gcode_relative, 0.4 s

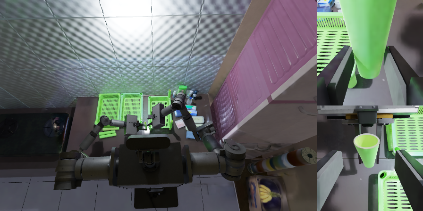R 341 20 270, 1 60 -80, 100 -1 0, 42. L 340 55 155, 0 -86 -50, -100 0 -1, 23. Camera -132 -33 1419, 46 -2 -89, -4 -100 0

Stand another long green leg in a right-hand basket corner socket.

T1 G91 G1 X-1.8 Y8.0 Z-6.9 A-0.4 B-0.4 C0.5 S42.2
T2 G91 G1 X-0.4 Y0.8 Z-0.1 A0.0 B0.1 C0.1 S0.0
